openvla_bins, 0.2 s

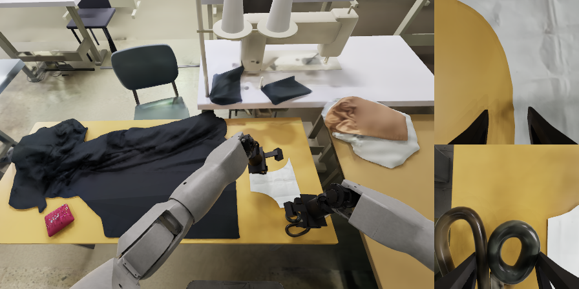R 281 258 755, -31 55 77, -8 -83 56, 53. L 193 103 901, 48 49 72, -1 83 -56, 37. Base. Head 0 58. Camera 834, -3 -55 -83

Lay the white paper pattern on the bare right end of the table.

131 130 130 125 126 124 34 127 118 108 126 128 128 108 128 128 128 128 128
